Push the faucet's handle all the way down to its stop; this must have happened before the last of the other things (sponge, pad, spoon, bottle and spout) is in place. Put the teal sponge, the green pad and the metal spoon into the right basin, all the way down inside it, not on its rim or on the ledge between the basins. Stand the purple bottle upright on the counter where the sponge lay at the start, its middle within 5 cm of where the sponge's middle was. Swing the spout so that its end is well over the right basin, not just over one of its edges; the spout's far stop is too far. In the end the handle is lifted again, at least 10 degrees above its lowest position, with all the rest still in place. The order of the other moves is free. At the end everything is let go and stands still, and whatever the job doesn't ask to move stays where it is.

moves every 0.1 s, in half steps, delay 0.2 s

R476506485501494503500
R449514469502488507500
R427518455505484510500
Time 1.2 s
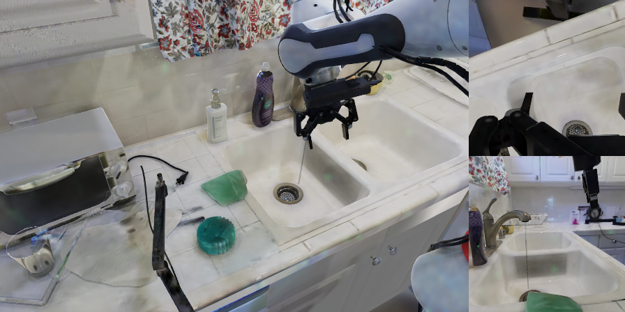C540 R560635414524595480403521486088e592538322

R416520445506482513500
R415518440506480513500
R419516442506480513500
R445510457506486508500
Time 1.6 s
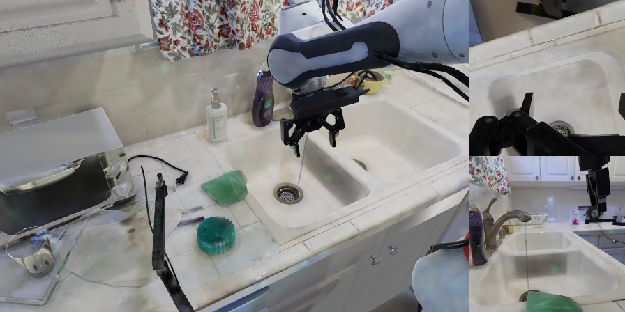C540 R547639407521597484404517477088e591538319

R446510460505486510500
R441514458507486511500
R426516451506484513500
R420518444506480513500
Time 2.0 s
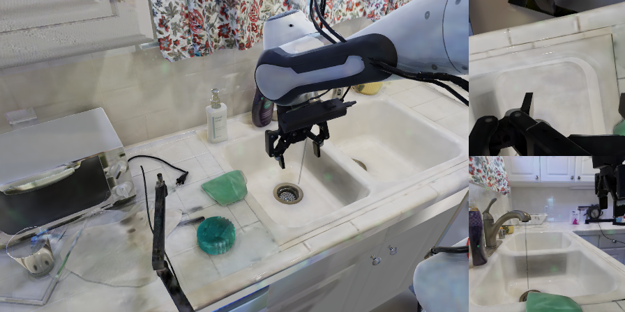C540 R538641401518598488405514471088e591538315

R419518442506480513500
R418518443506480513500
R444512459505486510500
R444512461505486510500
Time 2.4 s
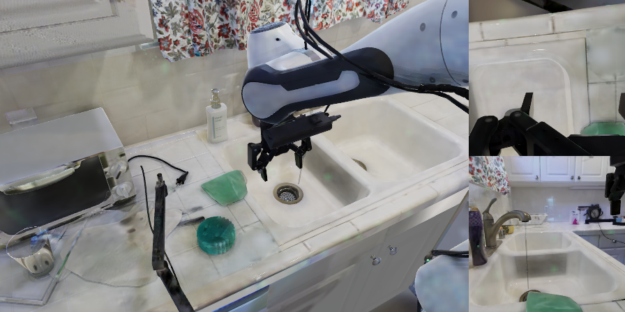C540 R525645393514599492408510462088e591538313

R440514460504486512500
R428516453504484514500
R419518446504482514500
R416520445504480512500
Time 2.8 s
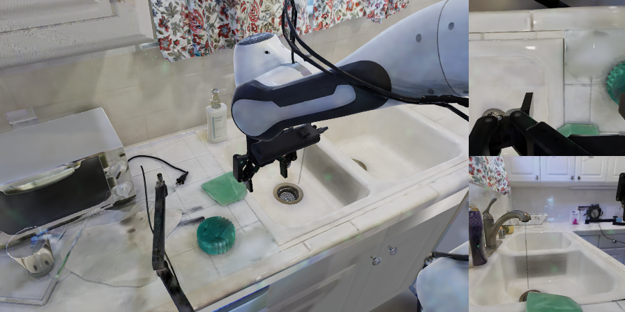C540 R516647388510599495411506456088e590538312

R419520448504480512500
R437518461501486509500
R446516466501490509500
R452514473499492508500
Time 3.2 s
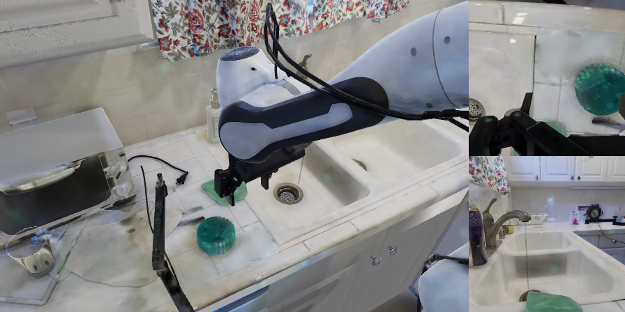C540 R506649380506600499415504447088e589538311

R454514475499492508500
R457514476499494508500
R463512478500494506500
R469510480498496506500
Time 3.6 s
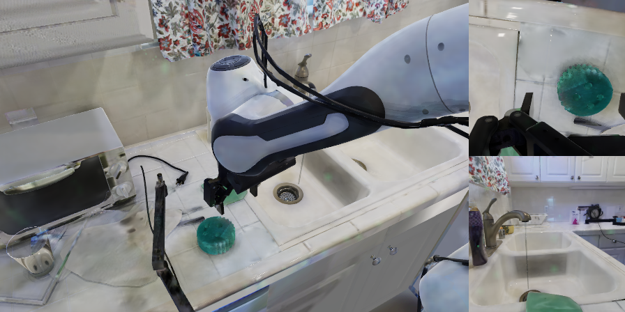C540 R501651377503600500418502444088e589538312

R470508483498498506500
R472508484498498506500
R472508484
R472506484498498506500
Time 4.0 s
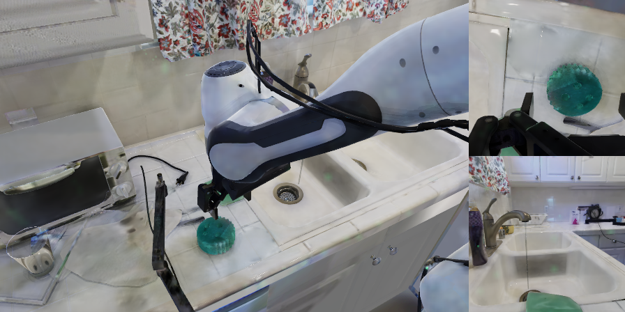C540 R498651376502600500419502442088e588538312

R477506488
R481504489
R484502492
R486502493
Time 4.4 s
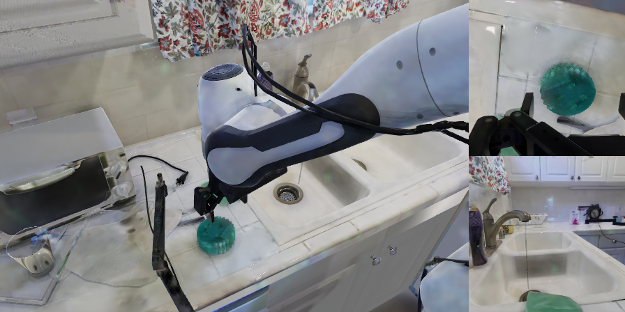C540 R496652375501600500420501441088e588538313

R487502493
R487502493
R489502494
R491500495
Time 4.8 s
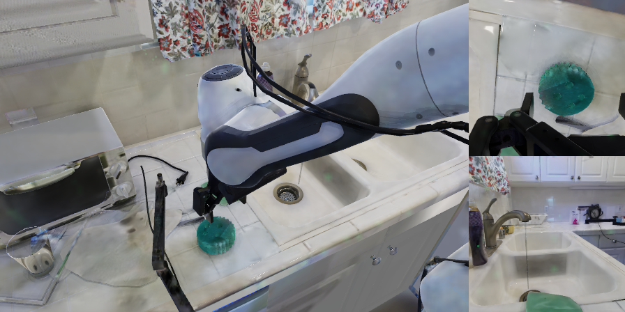C540 R496652374500600500419500441088e588538313

R494500498
hold
hold
hold
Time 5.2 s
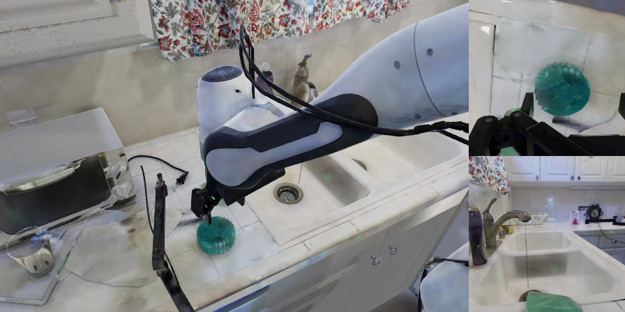C540 R495652374499600499419499441088e587538314

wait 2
R500528500
R505558498
R508584496
R516602497
R519608500
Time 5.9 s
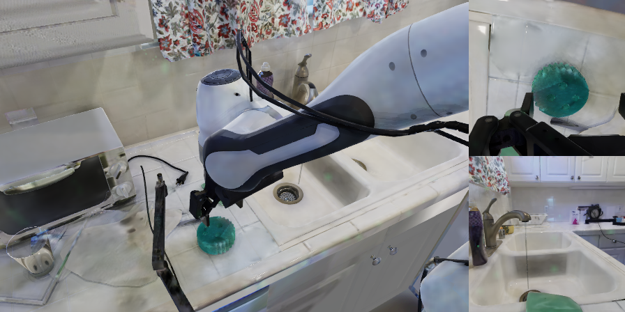C540 R494659373498600498419497442088e585539318

R518606502504498495500
R516606503506498496500
R513604507
R513576507
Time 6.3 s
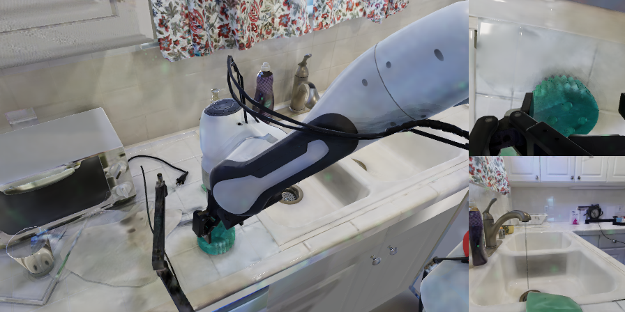C540 R495672372499600498419498442088e582540325

R507556511
R504540518
R499524527
R495516532
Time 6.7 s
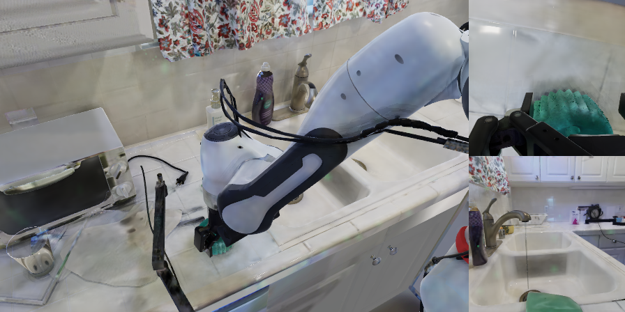C540 R494682372499600498419498442088e579543333

R489508536
R487506538
R493504531
R498504523
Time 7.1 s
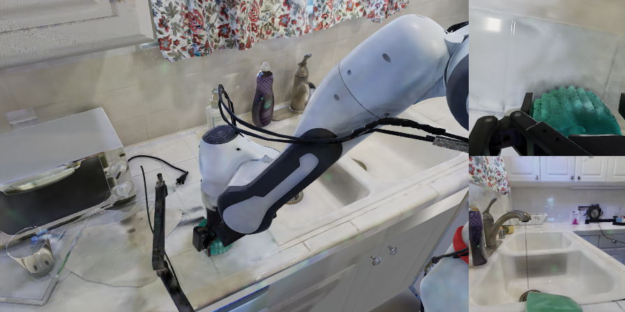C540 R492684375499600499418498442088e577544337

R505504515
R509502512
R511500512503496497460
R511500512503496497460
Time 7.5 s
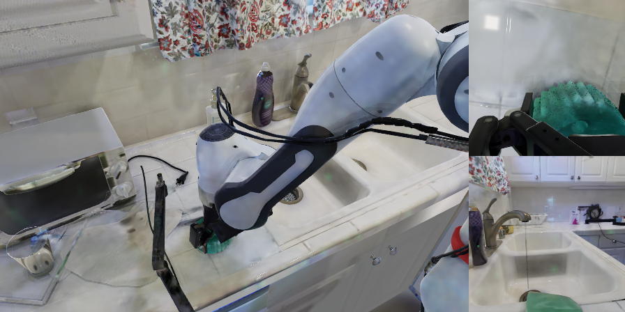C540 R491684377498600499419498442087e576545339

R509500510501498496460
R510500508501498496460
R509502503501500496460
R508502503501500498460
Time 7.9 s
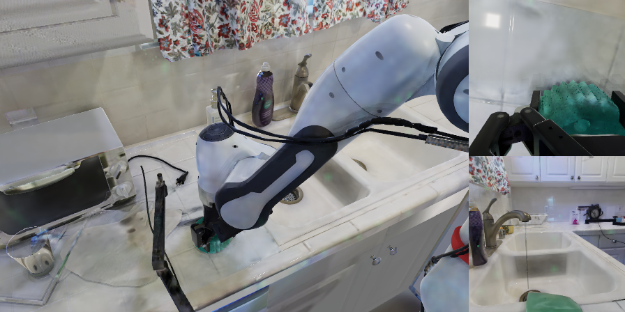C540 R492684378499600500419499441075e576545339

R506500500
R504500499
hold
hold
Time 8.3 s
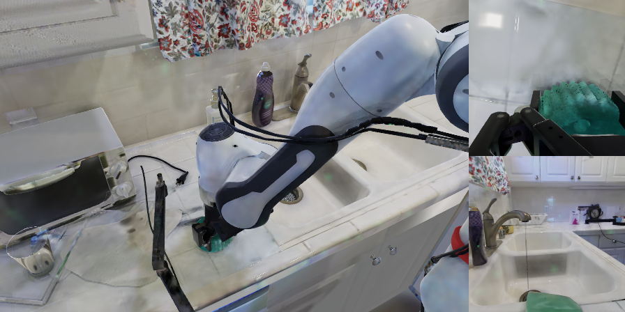C540 R492684378499600500419500441075e577545339

R510476501
R519454507
R526432509
R528414510
R522428504
R514450496
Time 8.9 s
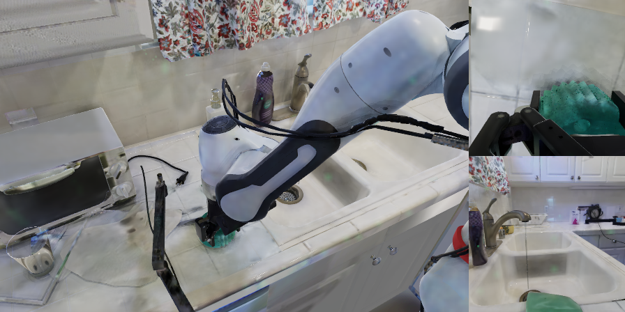C540 R495679381500600499418500442074e579543336

R508474490
R505490487
R505496487
R504496489
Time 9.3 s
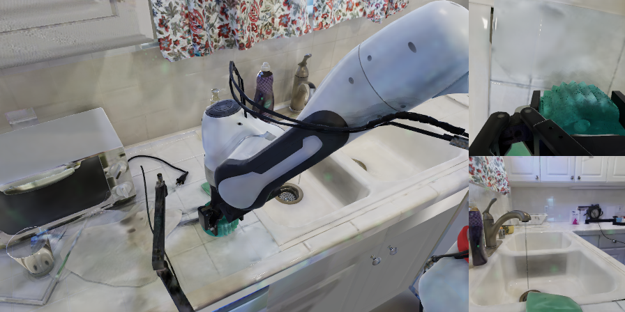C540 R496673382501600501419501442074e581541330

R503494492
R501494496
R499494497
hold
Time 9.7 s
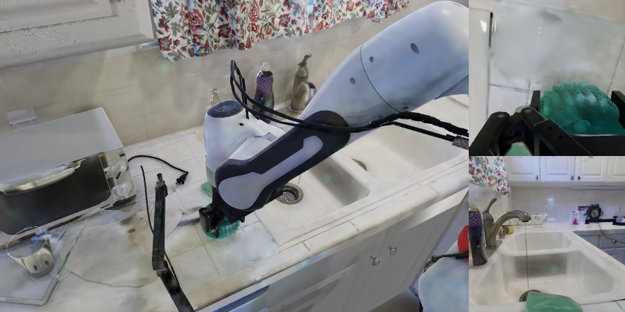C540 R497673380500600499419500441074e581541329

hold
R497502503
R497504503
R497504503
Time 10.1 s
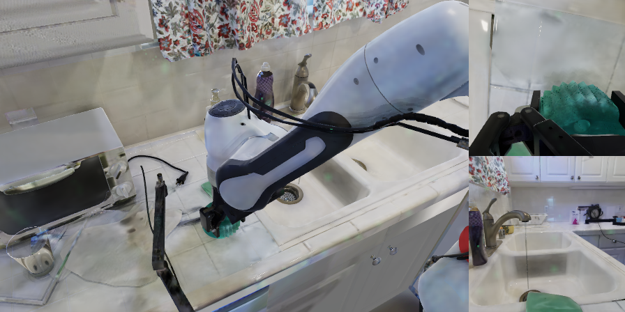C540 R497672380500600500419500441074e582541328

R497502501
hold
hold
hold
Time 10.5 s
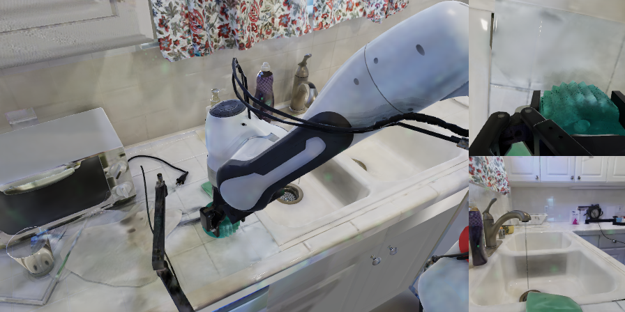C540 R497673380499600500419499441074e582541328

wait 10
R524500517500508500490
R550498533500518500490
R573498545500524500490
R569498537501520498490
R576494536503522499490
R582492533503524499490
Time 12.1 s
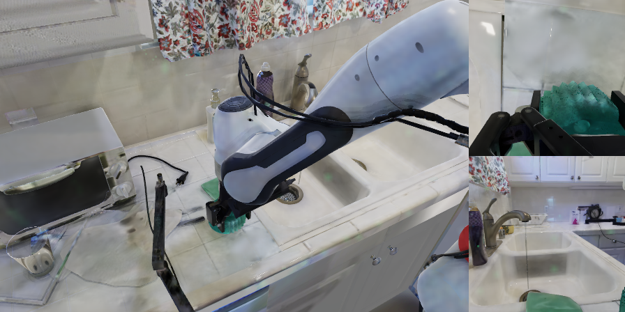C540 R503674386499600498414498449074e583540328

R590490538504528499490
R577490529504522499490
R580490531504522499490
R582492531504524499490
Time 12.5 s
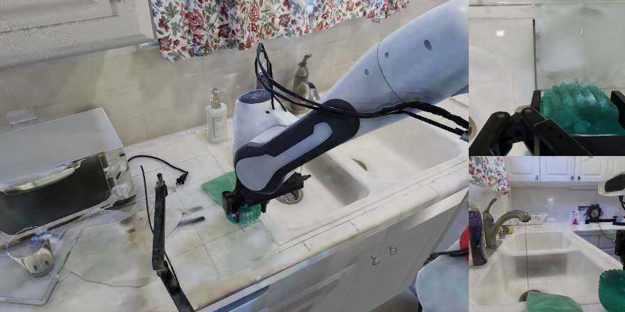C540 R514674393499600498408498461074e585540326

R591492537505526498490
R575492529505520498490
R577492529503522499490
R578492532503524499460
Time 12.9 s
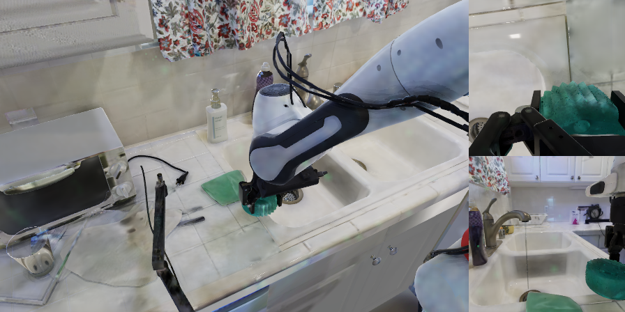C540 R524673398499600499405499470071e587539325

R588492538503528499460
R575494529503524499460
R500500500500500500460
R500500500500500500460
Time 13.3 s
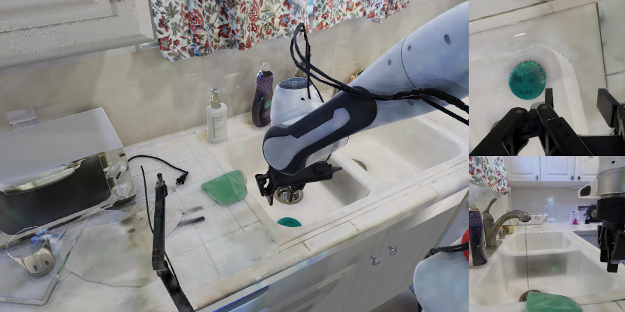C540 R534673405499600499402499481045e589539324

R491500495500498500464
R500500500500502500474
R501500503500502500484
R501500503500502500493
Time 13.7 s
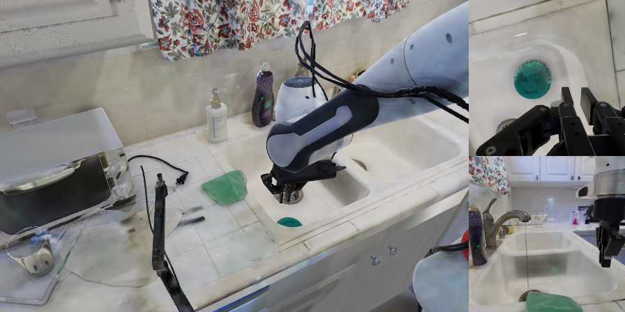C540 R534673404499600499402499480004e589539324

hold
hold
R506504508500486500508
R508508513500470500508
R510510519500456500514
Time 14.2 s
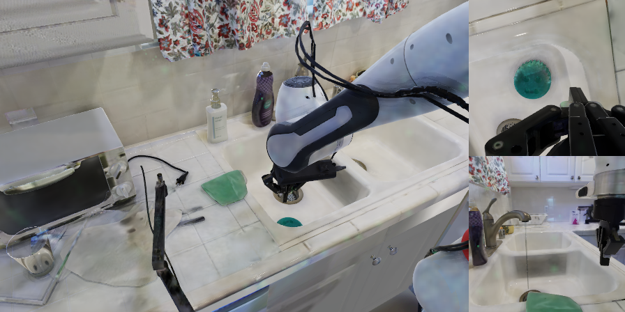C540 R534673405499600499402499479003e589539325

R513514522500448500508
R513514524501446498514
R515514524501444498508
R514514526503442499514
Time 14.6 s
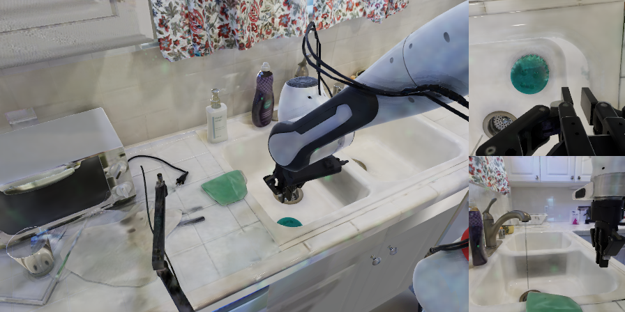C540 R536674406498600498409498458019e589539326

R514514526503442499508
R514514526503442497514
R514514526503442497508
R514514526501442496514
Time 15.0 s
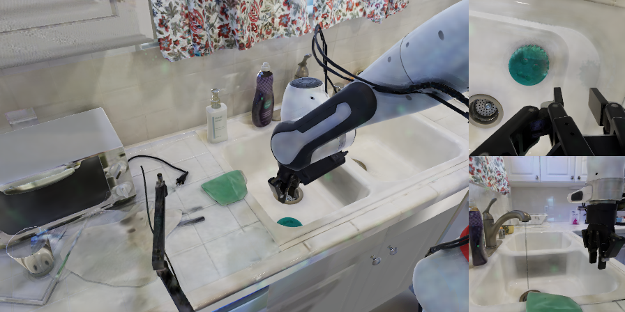C540 R538677410498600498426498432039e589540330

R514514526501442498508
R513514528503442499515
R513516528503442499508
R512516526503442497514
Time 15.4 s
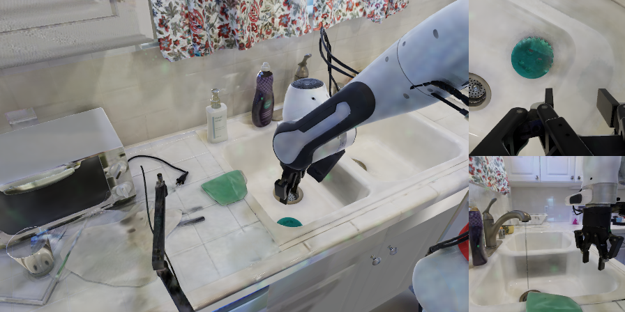C540 R539678412498600498445497417053e589540333

R512516526503442497508
R512516526503442497515
R512516526503442499508
R512516526503442499514
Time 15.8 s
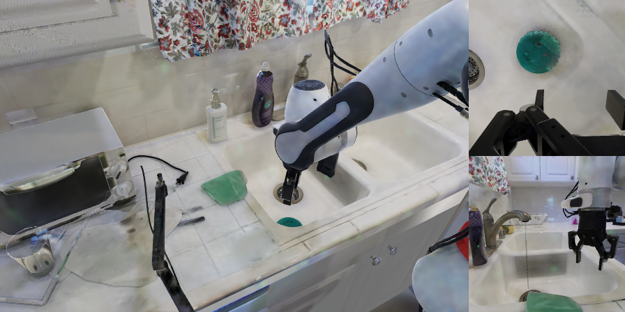C540 R541681415499600498470498405070e589541336

R512516526503440499508
R511518527503440497511
R513520530503442497500
R514524533503442499500
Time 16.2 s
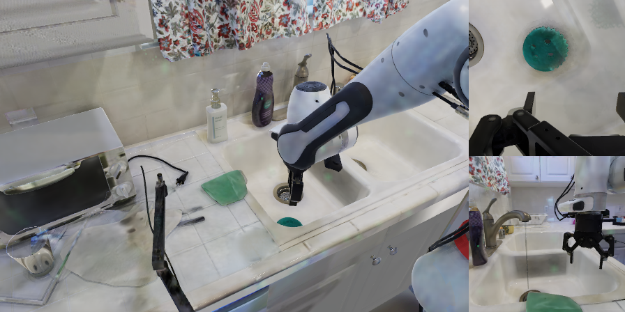C540 R543683418499600499501499400087e589542340

R514528533503442499500
R515530535503442499500
R515532535501442498500
R513534534501442498500
